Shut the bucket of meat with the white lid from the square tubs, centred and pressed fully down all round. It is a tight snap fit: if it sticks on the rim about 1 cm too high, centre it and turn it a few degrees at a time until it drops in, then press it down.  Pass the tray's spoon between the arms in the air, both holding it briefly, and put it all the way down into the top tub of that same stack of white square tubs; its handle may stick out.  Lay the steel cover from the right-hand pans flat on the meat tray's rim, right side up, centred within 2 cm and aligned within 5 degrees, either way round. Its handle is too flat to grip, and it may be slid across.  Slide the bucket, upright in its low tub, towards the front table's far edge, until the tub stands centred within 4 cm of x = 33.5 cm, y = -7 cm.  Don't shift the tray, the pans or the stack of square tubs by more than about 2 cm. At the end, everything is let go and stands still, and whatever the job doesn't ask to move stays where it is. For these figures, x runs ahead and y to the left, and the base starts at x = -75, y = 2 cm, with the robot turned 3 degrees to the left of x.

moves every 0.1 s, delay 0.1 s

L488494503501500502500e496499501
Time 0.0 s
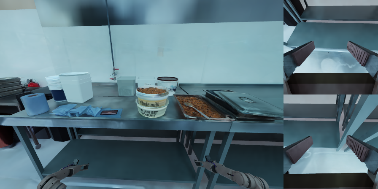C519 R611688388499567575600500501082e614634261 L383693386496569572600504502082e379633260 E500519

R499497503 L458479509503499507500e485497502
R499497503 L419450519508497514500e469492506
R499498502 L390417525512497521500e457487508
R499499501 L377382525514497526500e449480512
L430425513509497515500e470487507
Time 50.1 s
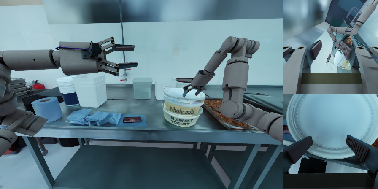C519 R579557402490585552598500518082e585543330 L496496336596496529517589457050e376547331 E500519

R500509500
R500509500
R500509500
R501511500
R501514501
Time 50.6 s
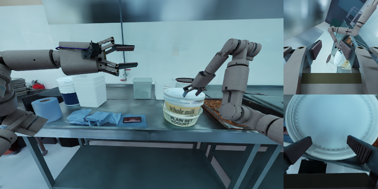C519 R579558403490584554598500518085e585545330 L496496336596496529517589457050e376547331 E500519

R500514501
R501513501
R501513501
R501513501
R501512501
R500512501
R500512501
R501511501
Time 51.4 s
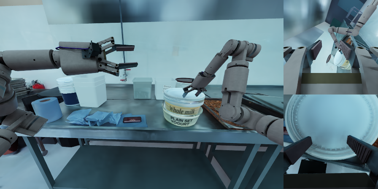C519 R579559403490583554598500517085e585546330 L496496336596496529517589457050e376547331 E500519

R501511501
R501510501
R501503501
R501496501
R501494500
